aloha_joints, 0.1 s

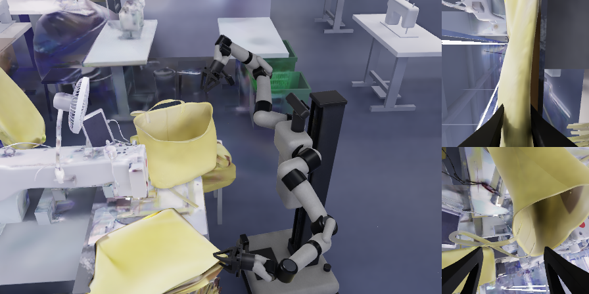R joints -19 114 46 -104 37 -74 -80, 403 -222 744, 58 25 -78, -11 97 23, 59. L joints 15 59 43 -91 -19 -54 -13, 511 474 438, 92 -39 0, 0 0 -100, 20. Torso joints 454. Base. Camera 700 1351 1517, -19 -80 -56, -97 23 0
[0.270, 1.029, 0.745, -1.587, -0.330, -0.938, -0.230, 0.22, -0.329, 1.990, 0.808, -1.815, 0.644, -1.289, -1.390, 0.65, 0.454, 0.000, 0.000, 0.000]

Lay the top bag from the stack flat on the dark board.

[0.267, 1.024, 0.740, -1.582, -0.343, -0.942, -0.218, 0.00, -0.329, 1.990, 0.808, -1.815, 0.644, -1.289, -1.390, 0.66, 0.454, 0.000, 0.000, 0.000]
